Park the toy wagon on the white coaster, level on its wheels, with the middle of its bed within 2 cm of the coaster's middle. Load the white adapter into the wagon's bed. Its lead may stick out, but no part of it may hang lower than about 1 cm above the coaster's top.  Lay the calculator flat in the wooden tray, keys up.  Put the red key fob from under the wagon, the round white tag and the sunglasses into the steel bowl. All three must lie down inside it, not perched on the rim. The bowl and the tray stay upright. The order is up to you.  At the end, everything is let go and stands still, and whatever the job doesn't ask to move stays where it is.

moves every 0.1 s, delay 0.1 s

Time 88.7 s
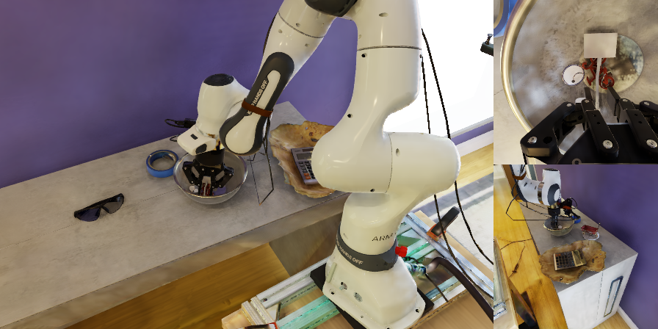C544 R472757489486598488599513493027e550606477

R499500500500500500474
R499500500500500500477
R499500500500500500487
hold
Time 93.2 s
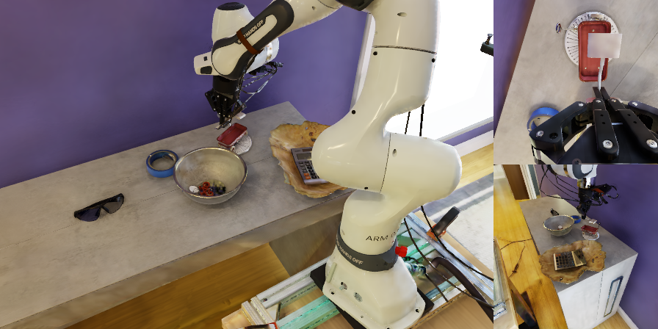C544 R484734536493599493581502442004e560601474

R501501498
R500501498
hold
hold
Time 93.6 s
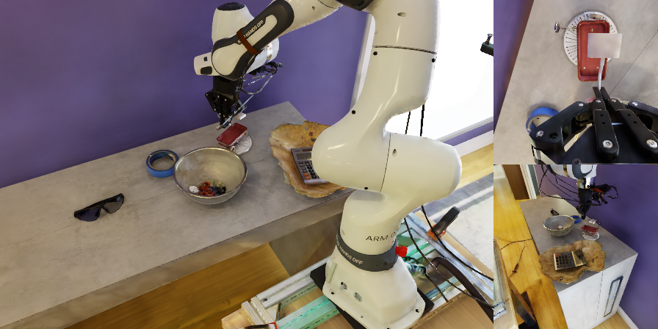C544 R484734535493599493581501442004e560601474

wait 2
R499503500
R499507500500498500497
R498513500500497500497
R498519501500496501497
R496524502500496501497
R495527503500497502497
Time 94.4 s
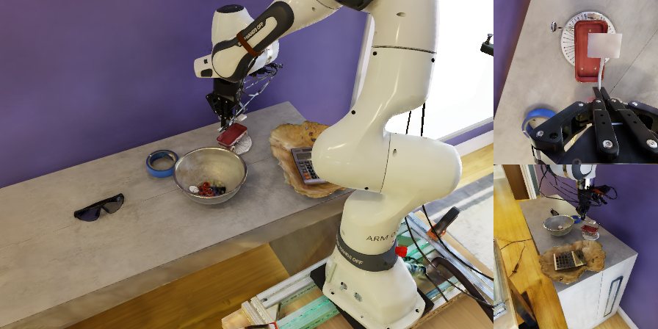C544 R485736534495600493583500443004e560602475

R493527504500497503497
R492525504500498503497
R491522505500499503497
R491520506500499503497
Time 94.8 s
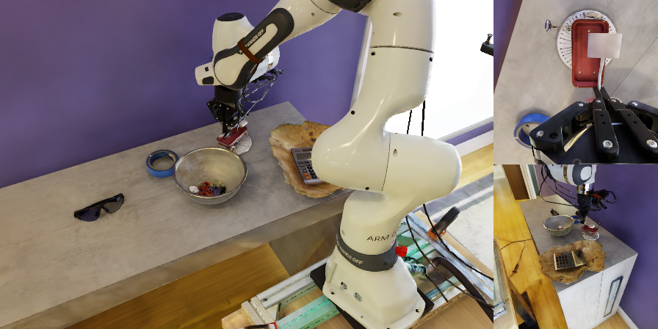C544 R486741534495600492583500445004e559604476

R491519507
R491518507
R490517507
R490514507
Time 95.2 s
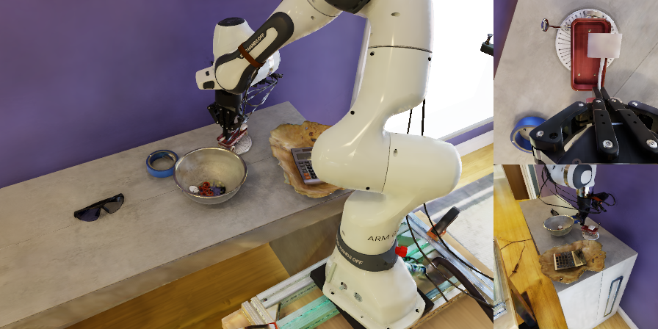C544 R486744533495600492584500445004e559605478

R490512507
R491511507
R491510507
R492509506
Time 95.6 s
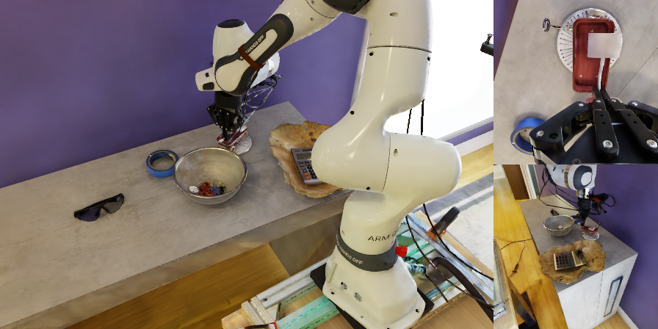C544 R485745534494600492584500446004e559607478

R494507504
R497504502
hold
hold
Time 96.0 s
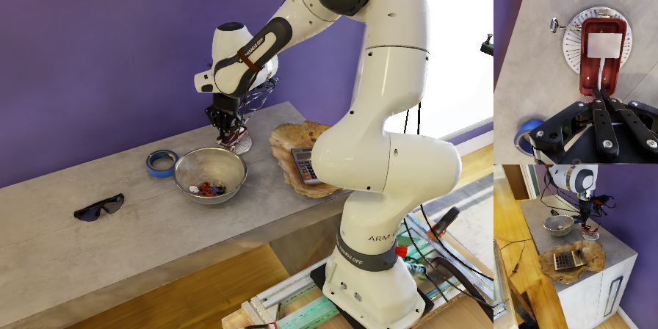C544 R483747535493599492584502445004e558609480

R501497500
R501497499
R501498499
R501498499
R502498499
R502498499
R502498499
R502498499
R502498499
R502498499
R502498498
R502499498
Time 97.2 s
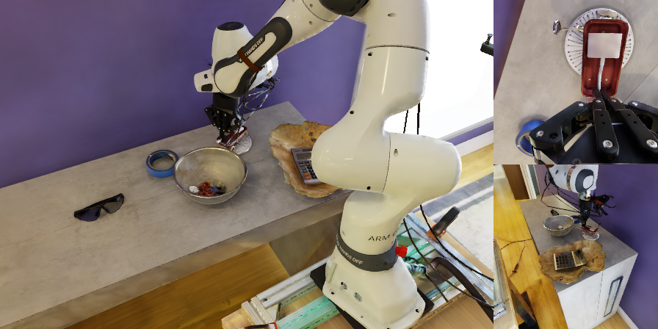C544 R483747536492599492584502445004e558609480

R502500497
R501500497
R501500498
hold
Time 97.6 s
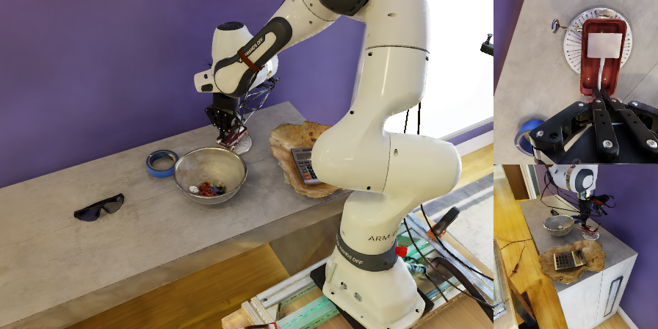C544 R484747535493599492584502446004e558609480

hold
hold
R500500500500501500516
R500500500500501500516
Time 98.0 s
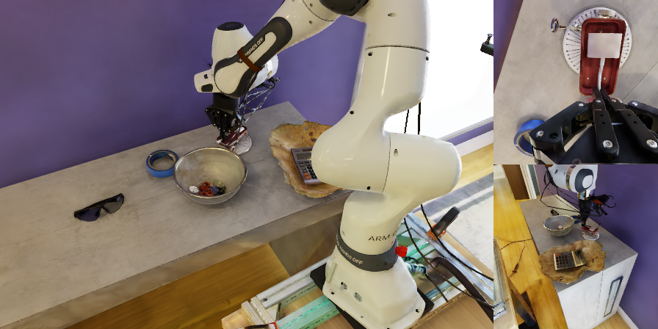C544 R484747535493599492584502446004e558609480

R500499500500500500514
R500498500500500500505
R500492500
R500486500
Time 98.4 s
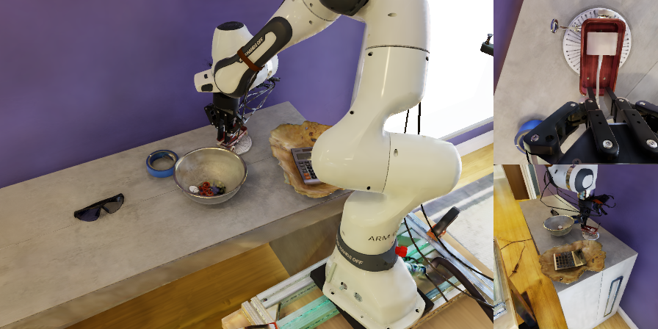C544 R484747535493599493584502445019e558608480

R495472495
R489460490
R474459477499503499500
R461462466499505498500
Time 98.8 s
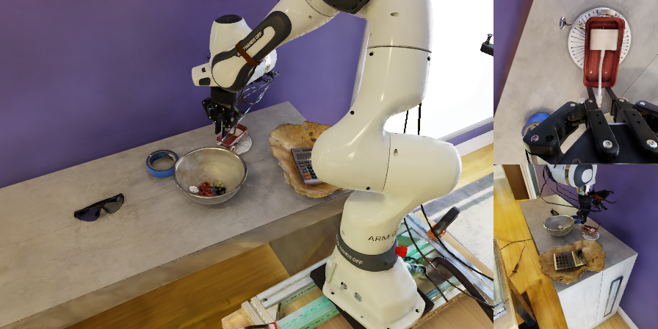C544 R481740535492600494583503445019e558605477

R447472454499508497500
R436480446500509497500
R431485444500509497500
R429487444500510497500
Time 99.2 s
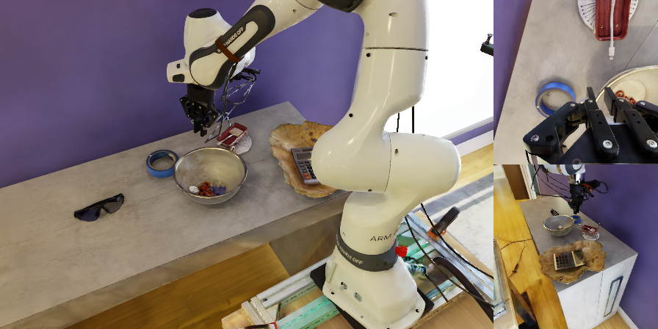C544 R465732523493600495579502439019e550600472

R430488447500510497500
R431488452500511496500
R430489455500511496500
R428491457500511496500
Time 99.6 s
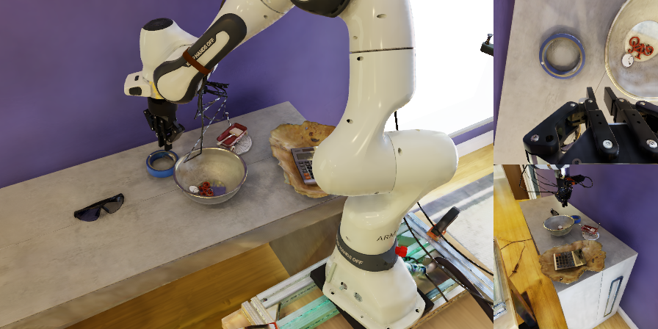C544 R444728504495600497573501432019e538599467

R425495456500511497500
R423501456500511497500
R424507457499510498500
R426512459499510497500
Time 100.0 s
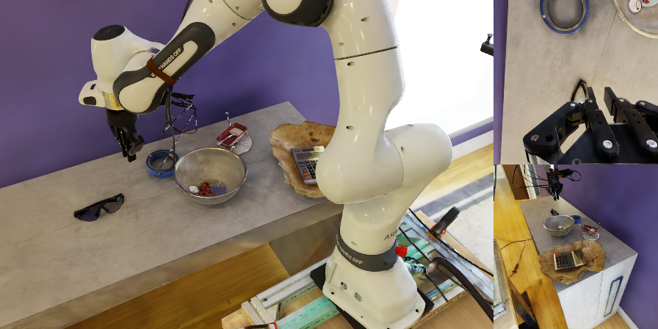C544 R420724486497600500565502424019e524602461

R435515467499509497500
R443517474499508497500
R458517486499506498500
R469516494499504498500
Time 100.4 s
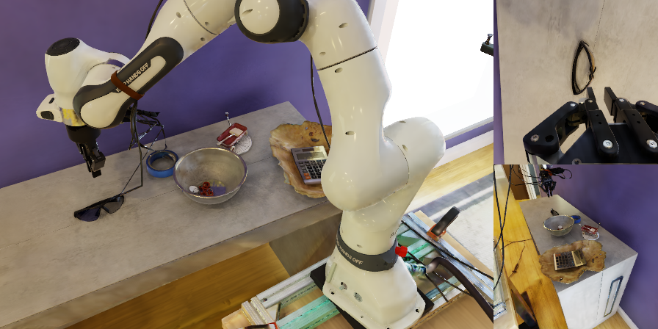C544 R405724475498600501560501420019e514607458

R482515502499503498500
R490513506499502498500
R494513507
R496512507
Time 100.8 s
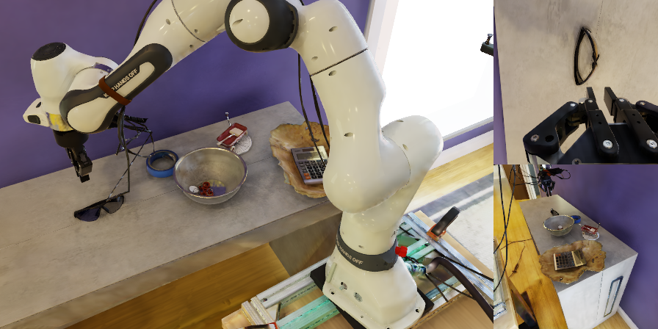C544 R400725473498600500558501418019e509611458

R497512505
R497512504
R497511503
R497508502
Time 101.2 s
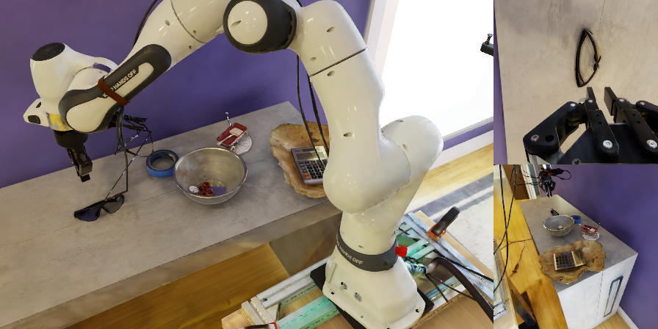C544 R400726474499600500558500418019e509612458

R497505501
hold
R500498500
R501497500
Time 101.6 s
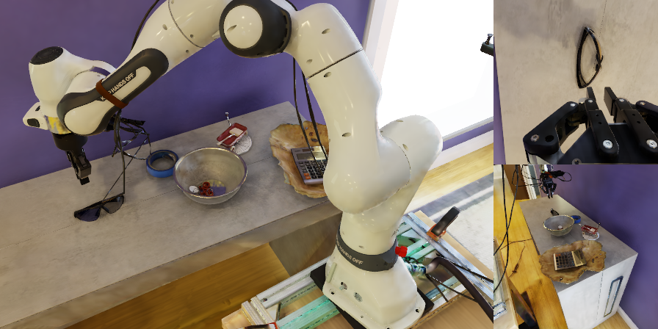C544 R399729475500600499557499418019e507615459

R502497500
R503498500
R503498500
R503498500
R503498500
R503498500
R503498500
R503498500
R503499499
R503499499
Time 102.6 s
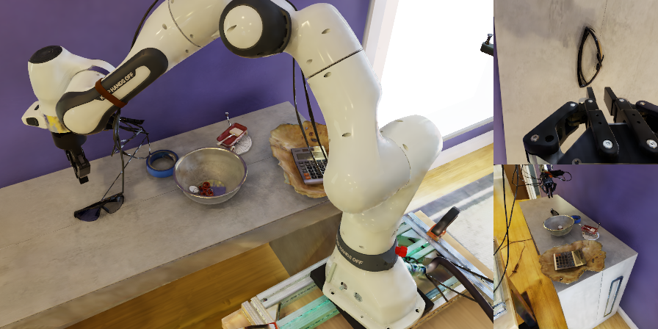C544 R398728475500600500557500418019e507615459

R503500499
hold
hold
hold
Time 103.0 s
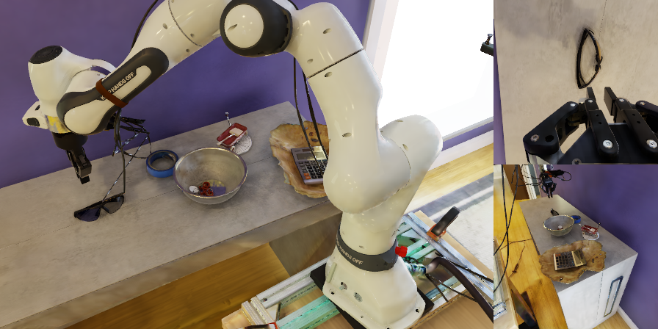C544 R399728475500600500558500418019e508614459

hold
hold
R500507501500501500540
R501514502500502500540
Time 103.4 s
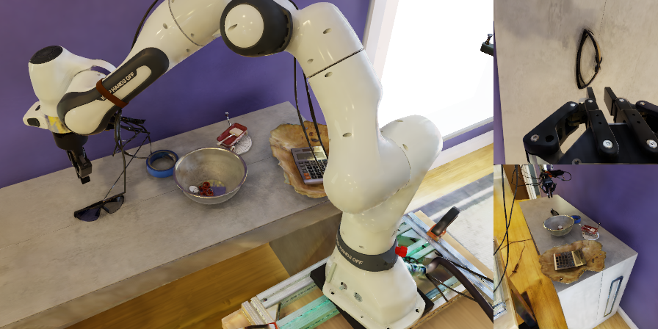C544 R399728475500600500558500418021e508614459

R503524504500503500540
R503532506500503501540
R501538506499503502537
R500542505499504502528
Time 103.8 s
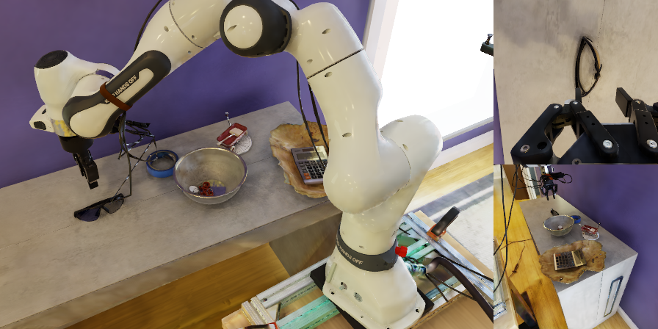C544 R403733477502600500555499416059e508615460

R499544505500504502519
R497544505500504502510
R495541502500502502500
R492539500
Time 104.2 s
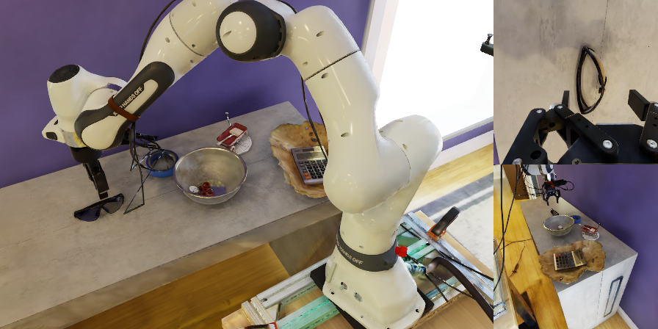C544 R406744479502600499551499414079e506619461

R490529498
R488526498
R487523499
R487523500
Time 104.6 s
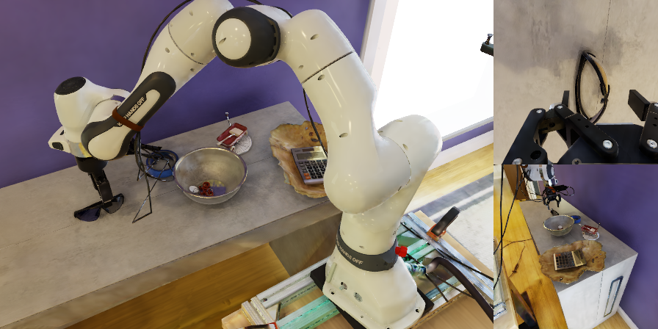C544 R407750478502600499551498414079e505622462

R486520500
R486519500
R486519500
R486519500
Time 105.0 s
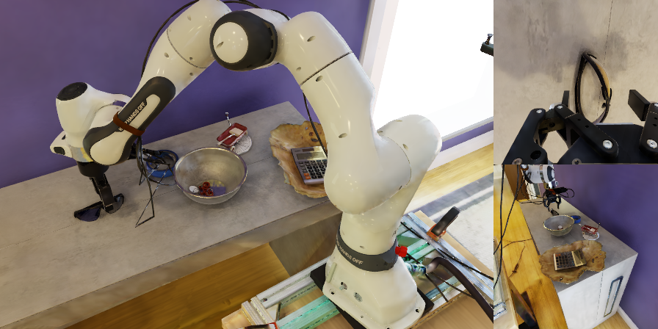C544 R407753478502600499551498414079e504624463

R486519500
R486520500
R486519500
R486516500
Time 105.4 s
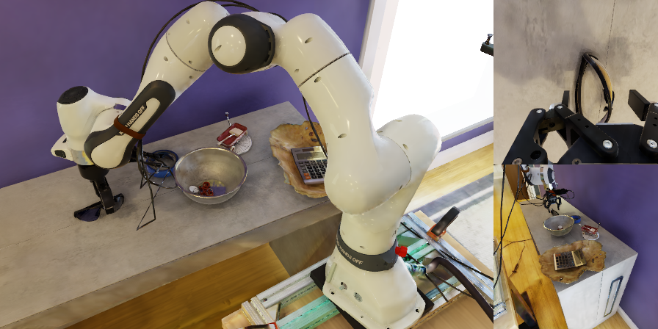C544 R407756478502600499551498414079e504626463

R487513500
R487511500
R487510500
R489509500
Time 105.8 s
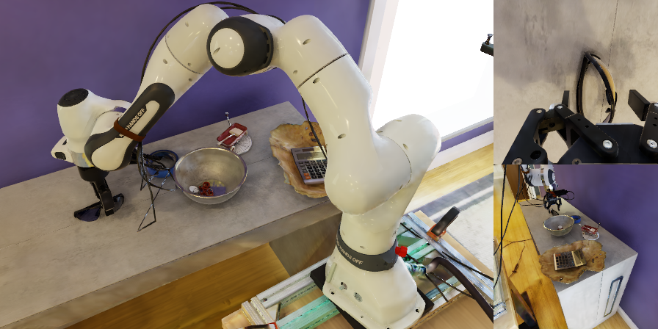C544 R406758479501600499551499414079e503627463

R492508500
R495505500
R498501501
hold
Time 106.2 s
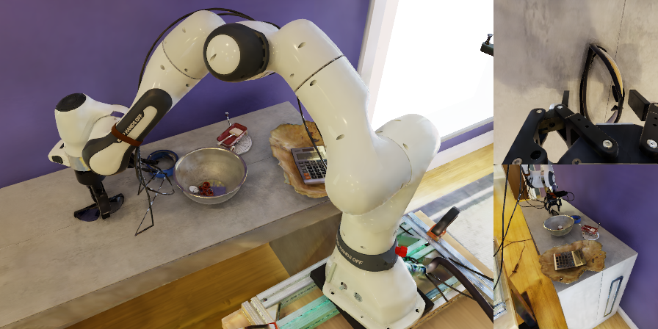C544 R403760478500600500551499414079e501630463

R502497501
R502497500
R503498499
R503498499
R503498499
R503498499
R503498499
R503498499
R503498499
R503498499
R503498499
R503498500
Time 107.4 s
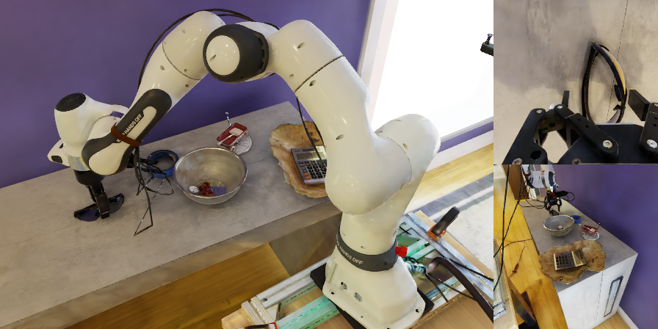C544 R403760478500600500551500414079e501630463

R502498500
R502499500
hold
hold
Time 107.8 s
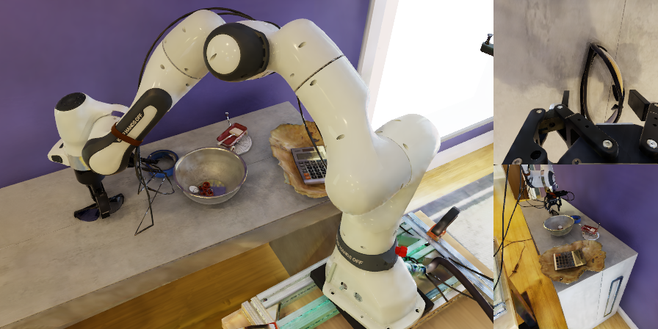C544 R403760478500600500551500414079e501630463

hold
hold
hold
hold
R499500500500500500460
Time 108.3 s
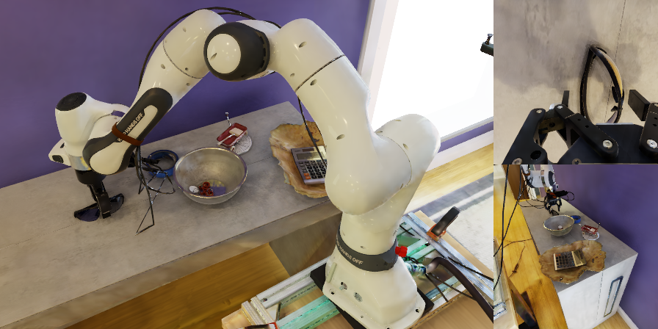C544 R404760478500600500551500414079e502629463

R499500500500500500460
R499500500500500500460
R499500500500500500460
R499500500500500500460
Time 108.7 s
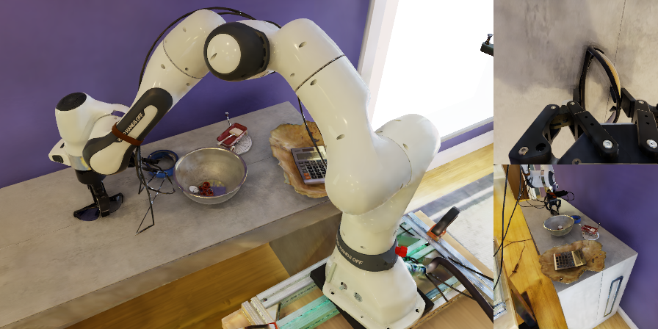C544 R404760479500600500551500414051e502629463

R499500500500500500460
R499500500500500500460
R499500500500500500460
hold
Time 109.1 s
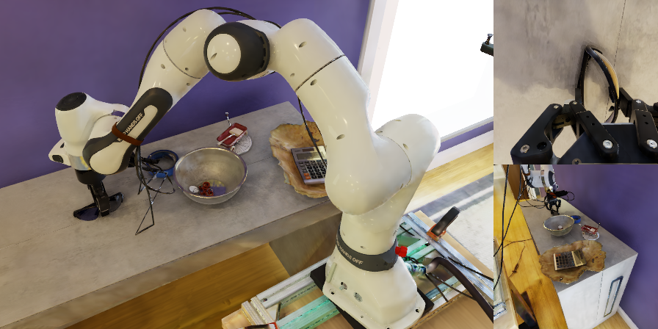C544 R404760479500600500551500414051e502629463

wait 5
R499494500
R499487500
R505471501
R513456502
R536449505
R559447509
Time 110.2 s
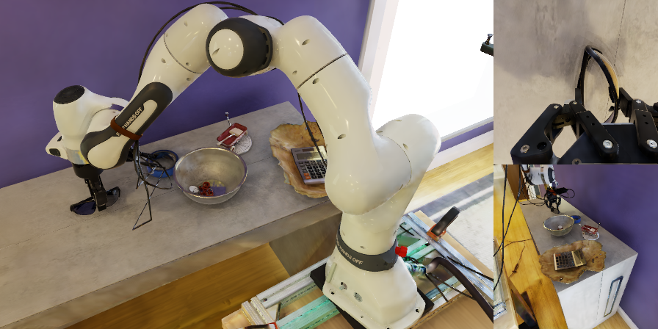C544 R403751480499600501551502414051e506623463

R582452512
R596456514
R601461513
R602464511
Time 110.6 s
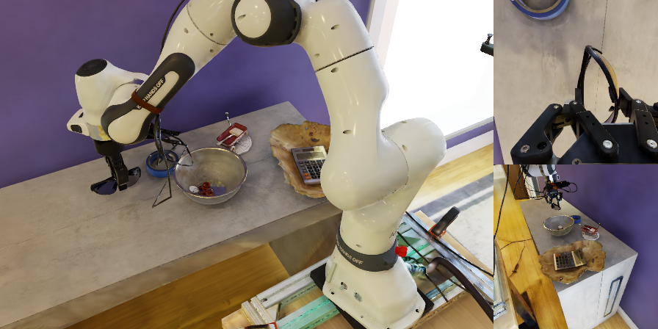C544 R421740486501600500550500413051e517609463

R601471509
R599477509
R594487509
R589495509
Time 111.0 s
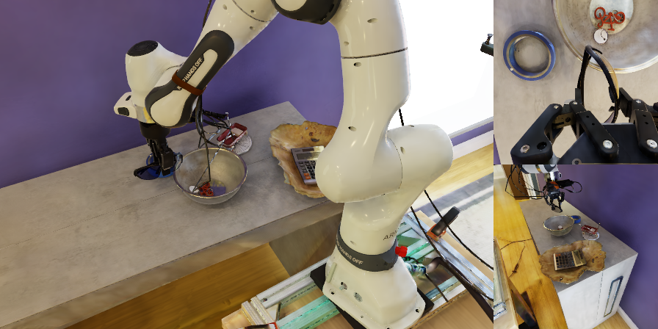C544 R449734491502600499549498413051e533595459

R576501507501498502490
R563505505501498502490
R543503503501498502490
R527501502501497502490
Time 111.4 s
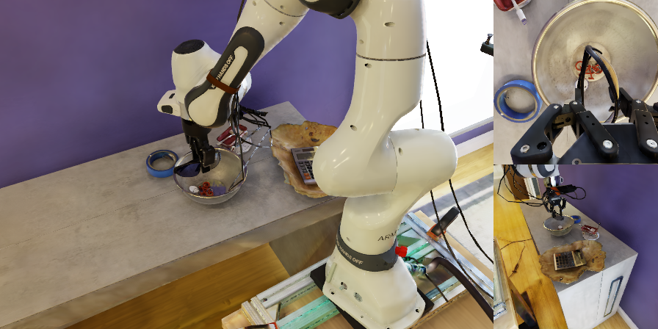C544 R474736495502600498549498413051e542588454

R512497501501497503490
R503494501502497503490
R499493501502497502490
R498493501502498502490
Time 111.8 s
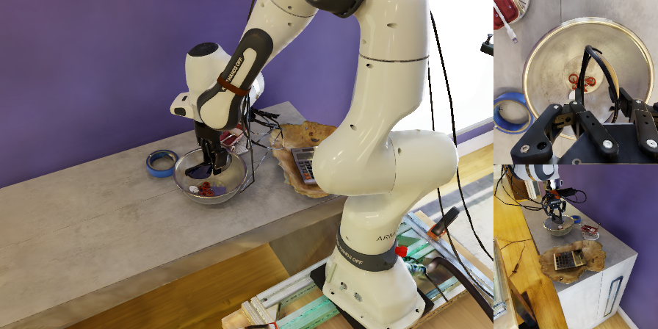C544 R478737495502600498549498413051e544587453

R497493502501498502490
R497494502501498502490
R498495501501498502490
R498496500
